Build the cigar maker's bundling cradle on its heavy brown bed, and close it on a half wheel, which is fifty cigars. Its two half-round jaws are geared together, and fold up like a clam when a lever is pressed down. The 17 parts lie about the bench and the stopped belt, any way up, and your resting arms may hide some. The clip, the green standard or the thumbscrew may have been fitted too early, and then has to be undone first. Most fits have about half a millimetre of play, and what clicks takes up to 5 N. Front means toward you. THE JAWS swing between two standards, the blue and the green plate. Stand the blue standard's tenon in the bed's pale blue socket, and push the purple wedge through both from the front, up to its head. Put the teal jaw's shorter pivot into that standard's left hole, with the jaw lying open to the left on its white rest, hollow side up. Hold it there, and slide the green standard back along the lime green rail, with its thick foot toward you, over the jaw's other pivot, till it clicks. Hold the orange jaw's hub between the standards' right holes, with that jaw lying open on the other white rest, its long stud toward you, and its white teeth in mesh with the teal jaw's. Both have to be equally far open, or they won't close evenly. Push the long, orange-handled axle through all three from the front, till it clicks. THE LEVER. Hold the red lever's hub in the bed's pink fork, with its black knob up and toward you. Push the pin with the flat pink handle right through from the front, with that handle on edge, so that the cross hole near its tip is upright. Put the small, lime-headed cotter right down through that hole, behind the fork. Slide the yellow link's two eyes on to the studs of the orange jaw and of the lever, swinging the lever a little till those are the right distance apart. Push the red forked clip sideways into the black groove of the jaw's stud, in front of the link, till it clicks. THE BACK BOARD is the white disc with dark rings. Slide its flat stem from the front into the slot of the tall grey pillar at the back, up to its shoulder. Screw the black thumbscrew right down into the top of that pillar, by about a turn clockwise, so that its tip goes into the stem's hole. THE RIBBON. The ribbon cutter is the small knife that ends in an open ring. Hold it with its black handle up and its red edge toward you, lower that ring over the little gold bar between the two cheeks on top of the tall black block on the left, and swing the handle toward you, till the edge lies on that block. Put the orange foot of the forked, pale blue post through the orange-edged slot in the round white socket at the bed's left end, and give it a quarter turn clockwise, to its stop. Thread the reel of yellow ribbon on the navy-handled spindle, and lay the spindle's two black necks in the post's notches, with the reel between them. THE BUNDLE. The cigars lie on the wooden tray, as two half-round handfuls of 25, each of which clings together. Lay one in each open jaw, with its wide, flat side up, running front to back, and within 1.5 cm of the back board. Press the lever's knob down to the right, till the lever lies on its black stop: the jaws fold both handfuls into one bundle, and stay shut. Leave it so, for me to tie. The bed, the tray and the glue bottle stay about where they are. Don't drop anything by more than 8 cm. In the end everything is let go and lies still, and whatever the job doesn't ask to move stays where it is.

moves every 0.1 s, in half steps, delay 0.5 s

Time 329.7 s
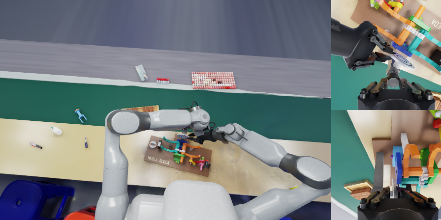C563 R534776341432571519473500404017e633669269 L531762350495598521406502467025e456656317

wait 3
R508494498 L500502500
R514486495 L500504500
R520480497 L500504500500516500490
R522478497 L500504502500532500490e474518508
R522478499 L500504500500538500490e469522510
R522480499 L502504500500536500490
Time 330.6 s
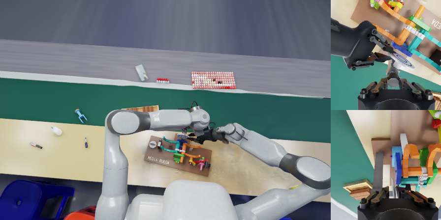C563 R534776340432571518474499403019e633669269 L531762350495598521406502467025e456656317

R514488501 L502504500502522500490
R514488501 L500504500502520500490
R516486497 L500504500500528500490e474520508
R516488499 L500504500500524498490e475526510
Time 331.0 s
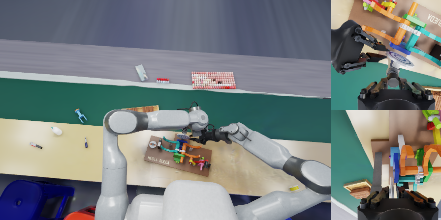C563 R537772339432571517474499403019e635669265 L531762350497598521402501482025e453657317

R514488499 L502504500500520498490
R514490499 L502504502500522500490
R514488499 L502504502500522500490
R512492499 L502504502500514500490e484522507
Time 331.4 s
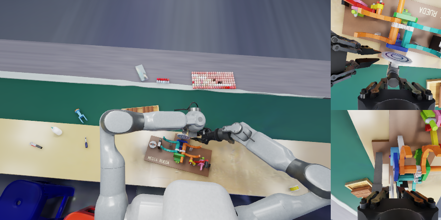C563 R540769339432571517474499403019e636669261 L530762350501598522400501501026e449659318

R510492501 L502504502500514500490e482526507
R510492499 L502504502500516498490
R512492499 L502504502500514498490
R510494499 L502504500500514500490
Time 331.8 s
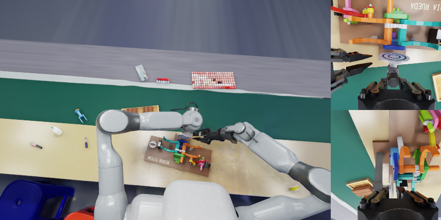C563 R542767338432571518474499403019e637669258 L530762350505598521402501518026e445662318

R510494499 L502504500500514500490
R510494499 L502504500500512500490e486524505
R510494501 L502504500500512500490e484526507
R510494501 L502506500500514498490
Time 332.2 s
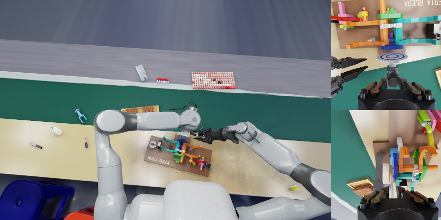C563 R543765338432571518474499403019e638669257 L530762350507598520404501528026e442664319

R510494499 L502506500500514498490
R512492501 L502506500500514500490
R510494501 L502506500500510500490
R506498502 L500506500500520500490
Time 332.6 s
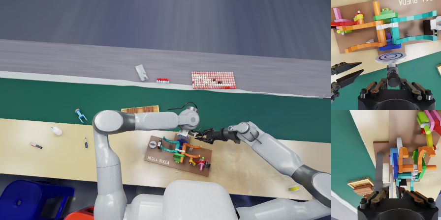C563 R545764337432571518474499403019e639669255 L530762351509598520407501538026e440666319

R506500502 L500506500500532500490
R504500502 L502506498500536500490
R504502502 L500506498500536500490
R504502502 L500506498500536500490e536384464
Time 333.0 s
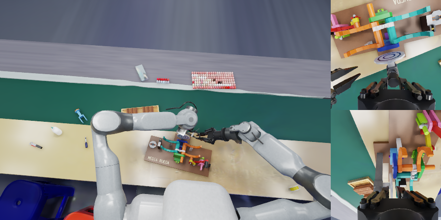C563 R546762337432571518474499403019e639669253 L530762351511598519412501547026e438668320

L498506498500538502490e559364452
L496506498500538502490
L496508498500536502490
L496508496500536502490e525468484
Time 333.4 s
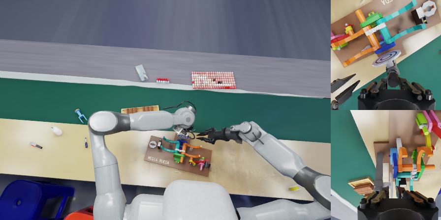C563 R546762337432571518474499403019e639669253 L531762351516597516424501566026e436667319

L496508498500538502490e519480491
L496508498498536502490
L496508498498536502490
L496508498500536502490e520488495
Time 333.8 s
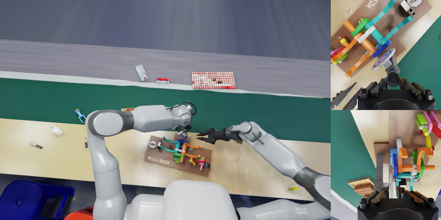C563 R547762337432571518474499403019e639669253 L531762351520597511445502584025e442649312

L498508498500536500490e526484492
L496508500500538502490
L496508500500536502490
L496508500500536502490
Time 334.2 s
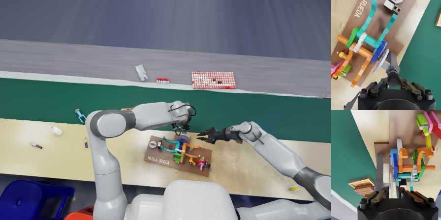C563 R547762337432571518474499403019e639669253 L531762351522597505471501596025e445645310

L496508500500536502490
L498508500500536502490e495524516
L498508500500536502490e485534521
L498508500500536500490
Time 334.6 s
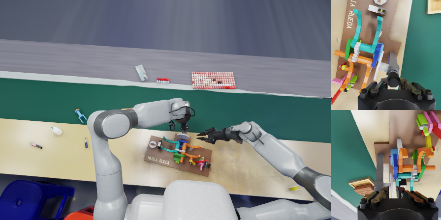C563 R547762337432571518474499403019e639669253 L531762351523597499498501600025e448643309

L498508500500536500490
L498510500500536502490e497530516
L498510502500536502490e493538520
L498510500500536500490
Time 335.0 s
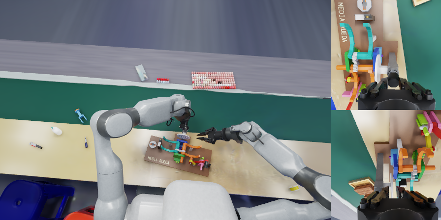C563 R547762337432571518474499403019e639669253 L531762351521598493525501597025e449645311

L498510502500536500490
L498510502500536500490e503534516
L498510502500536500490e499540518
L500510502500534500490
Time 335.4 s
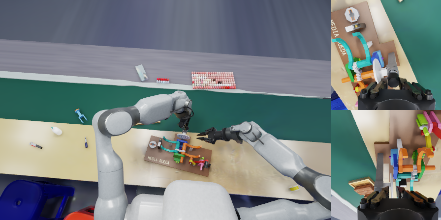C563 R547762337432571518474499403019e639669253 L531762351519598489548501588025e449649313

L500510502500534502490
L500510502500536502490
L500510502500536500490e509534513
L498510502500536500490e507536514
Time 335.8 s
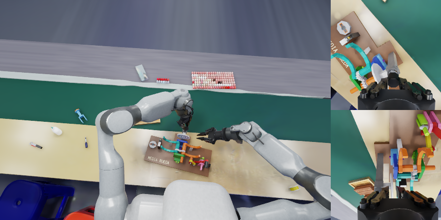C563 R547762337432571518474499403019e639669253 L531762351515598483573501569025e450655316

L500510502500536500490
L500510504502536500490
L500510502502536500490
L500510500500520500490
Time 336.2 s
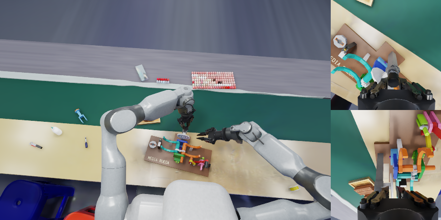C563 R547762337432571518474499403019e639669253 L531762351509598480588501547025e452659318

L502510500e502518506
L502510500e498516506
L502510498
L502508498
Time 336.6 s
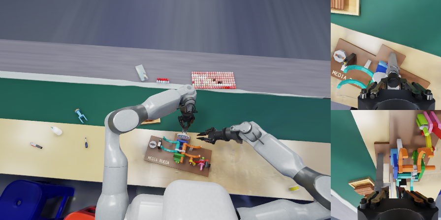C563 R547762337432571518474499403019e639669253 L531762351504598479598500521025e454663319

L502508498
L502508498
L502508498
L502508498
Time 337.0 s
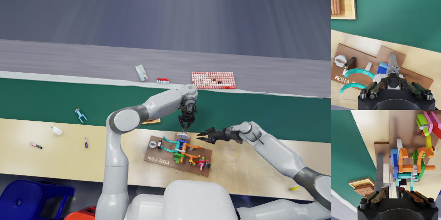C563 R547762337432571518474499403019e639669253 L531762351503598479599501515025e455665320

L502508498
L502508498
L502508498
L502508498
L502508498500500500521
L502508498500500500521
L502508498498500500518
L504502498498500500506
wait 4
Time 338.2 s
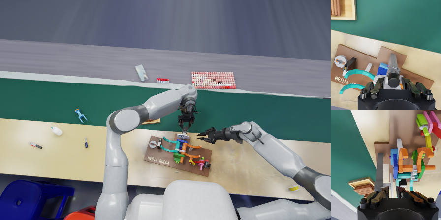C563 R547762337432571518474499403019e639669253 L531763352502598479599501516042e455665320

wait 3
L500500500500484500500
L500500500500468500500
L496500500500462500500
L496500498500462500500
L496500498500462500500
L498500498500462502500
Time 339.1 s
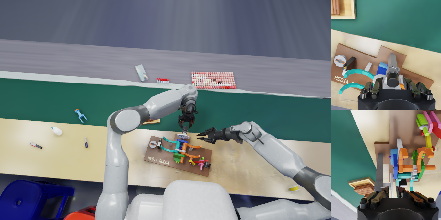C563 R547762337432571518474499403019e639669253 L531764352502598478599501516045e456666320

L498500498500462502500
L498500498500462500500e468502498
L496500500500462500500e464506500
L500500496500462498500
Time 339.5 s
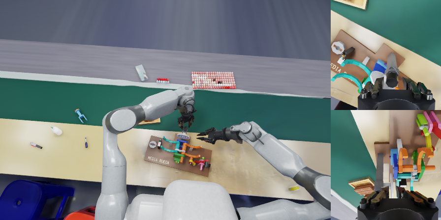C563 R547762337432571518474499403019e639669253 L532764352509598480590501544045e451664320

L502500494500462500500
L500498496500462500500
L502496498500464500500
L498498498500464500500e470512500
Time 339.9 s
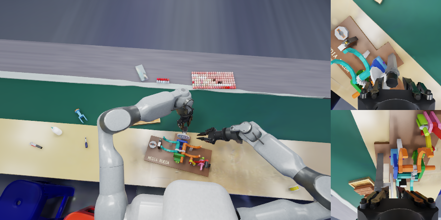C563 R547762337432571518474499403019e639669253 L531764352514598483574501568045e446663319

L500498498500462500500e472514500
L502500494500462498500
L502500494500464500500
L500500494500464500500
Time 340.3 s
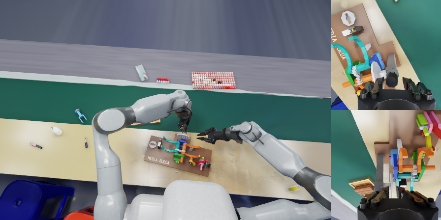C563 R547762337432571518474499403019e639669253 L531764352518598488551501586045e441663319

L502500496500462500500e509456485
L500500496500462500500e530418474
L490498505504464504500
L488502505502462504500
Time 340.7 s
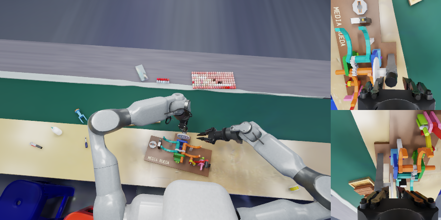C563 R547762337432571518474499403019e639669253 L531764352521598494525501597045e437664318

L492504500500462502500e535446476
L492502500502464502500
L490500503502462504500
L494500496500462502500e531464480
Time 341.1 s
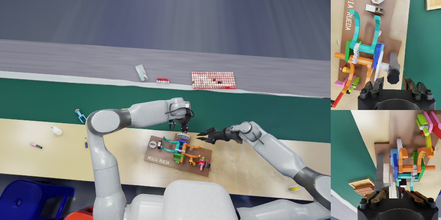C563 R547762337432571518474499403019e639669253 L532763351523597499497502600045e438657316

L496498500500464502500e537460478
L492500502500464502500
L494502502502462502500
L496502500502462502500
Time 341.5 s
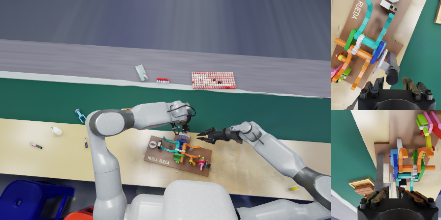C563 R547762337432571518474499403019e639669253 L531764352522597506469502595045e444648312

L496500500500464502500
L494500502500462502500e504502502
L496498502502462502500e497512508
L502500496500464498500
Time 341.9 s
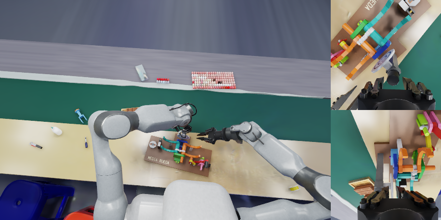C563 R547762337432571518474499403019e639669253 L531764351520597511443502582045e449642309

L502500496500464500500
L498500498500462502500e503518512
L498498502500462500500e491528521
L504500498498462498500
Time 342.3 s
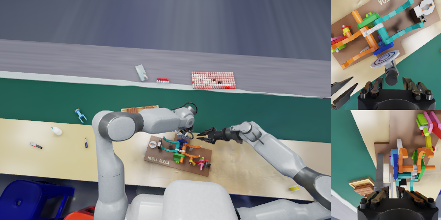C563 R547762337432571518474499403019e639669253 L530764352515598516422501563045e453640307

L504498500500462500500
L504498502502462500500e497534520
L500498502500462500500e486546529
L504502496498462498500
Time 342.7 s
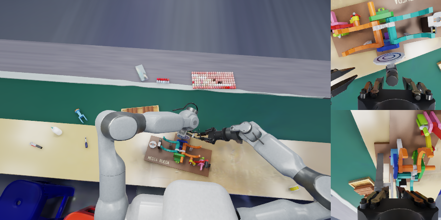C563 R547762337432571518474499403019e639669253 L530764351509598520408501539045e455642309

L506498500500462498500
L504498500500462500500e501538520
L502500502500478500500e491536519
L506502498
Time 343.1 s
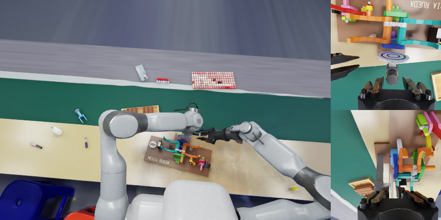C563 R547762337432571518474499403019e639669253 L530764351503597522401501511045e455647312

hold
hold
L500498502500500500460
L500498502500500500460
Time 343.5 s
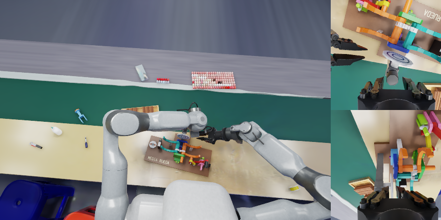C563 R547762337432571518474499403019e639669253 L530764350498598522401501485045e456653315

L500498502500500500465
L500500500500500500475
L500500500500500500475
L500500500500500500475
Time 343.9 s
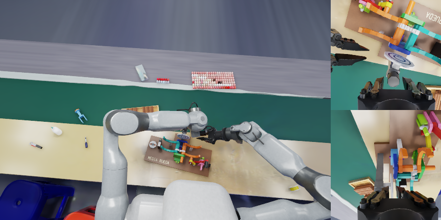C563 R547762337432571518474499403019e639669253 L531764350498598521401501484045e455655316

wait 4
L500500500500516500490
L500500500500532500490
L500500500500538500490e461522510
L500500500502538500490e457532513
L500502500500536498490
L500502498500538498490
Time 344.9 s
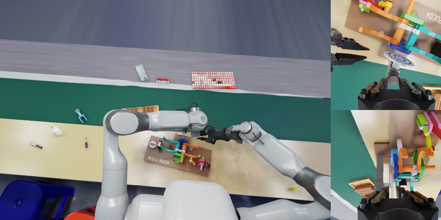C563 R547762337432571518474499403019e639669253 L531764350498598521401501486025e454655316

L500500500500538500490
L500500500500536500490e468524506
L500500500500536500490e466530508
L500502498500536498490
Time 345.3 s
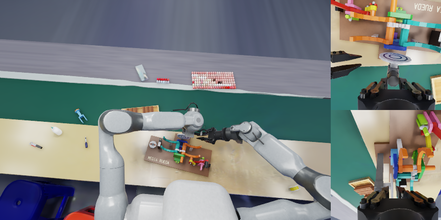C563 R547762337432571518474499403019e639669253 L530764351504598522401501513025e448658317

L500502500500536500490
L500500500500536500490
L500500500500536500490
L500500500500536500490
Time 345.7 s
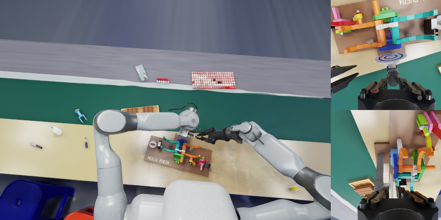C563 R547762337432571518474499403019e639669253 L530764351510598520408501540025e443661318

L502500500500538500490e536406466
L498500500500538500490e552392459
L496500500500536502490
L498500500500536502490
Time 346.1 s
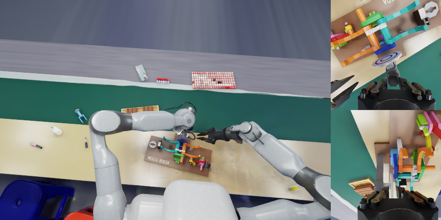C563 R547762337432571518474499403019e639669253 L530764351515598516423501563025e438662318

L500500500500536500490
L498500500500536500490
L500500500498536500490e517480489
L500500500498536500490e529474486
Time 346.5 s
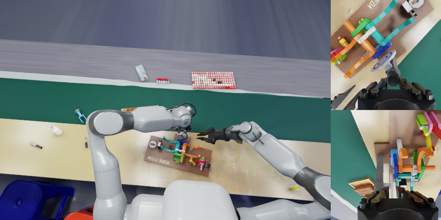C563 R547762337432571518474499403019e639669253 L530764351519597511443501582025e442651313

L498500502500536500490
L500500500500536500490
L500500500500536500490
L500500500500536500490
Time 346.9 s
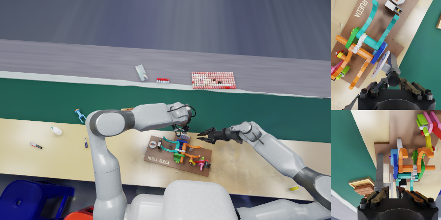C563 R547762337432571518474499403019e639669253 L530764351521598506468501595025e444648312

L500500502500536500490
L500500502500538500490
L500500502500536500490e493524514
L500500502500536500490e487532519
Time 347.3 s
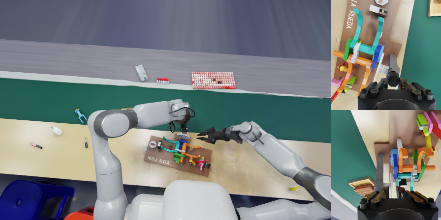C563 R547762337432571518474499403019e639669253 L530764351522598500495501600025e448645310

L502500500498536500490
L502500500498536500490
L502500502500536500490e495530516
L500500502500536500490e489538519
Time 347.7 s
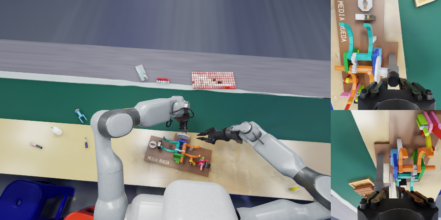C563 R547762337432571518474499403019e639669253 L531764351521598495520501598025e450645310

L502500500498536498490
L502500500500536500490
L502500500500536500490
L502500500500538500490e501536516
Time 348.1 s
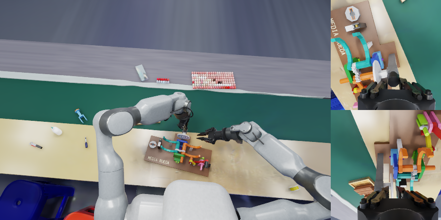C563 R547762337432571518474499403019e639669253 L531765351518598489549501587025e450650313

L502500502500538500490e497542518
L502500500498536498490
L502500500498536500490
L502500500500536500490
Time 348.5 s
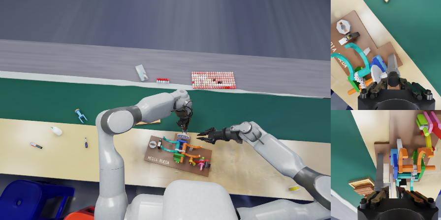C563 R547762337432571518474499403019e639669253 L531765351515598484570501571025e450656316

L502500500500538500490
L502500500500538500490e513526509
L502500500500522500490e504520508
hold
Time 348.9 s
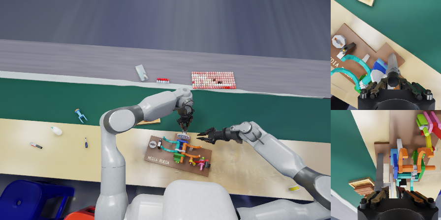C563 R547762337432571518474499403019e639669253 L531765351510598481587501549025e451661319

hold
hold
L502500500500500500516
L500500500500500500516
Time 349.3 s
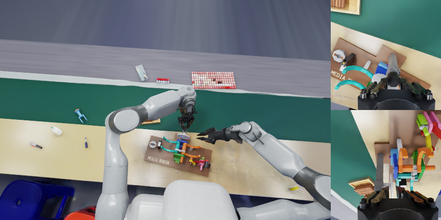C563 R547762337432571518474499403019e639669253 L531765351504598479597501525026e454664320

L500500500500500500514
L500500498500500500505
hold
hold
hold
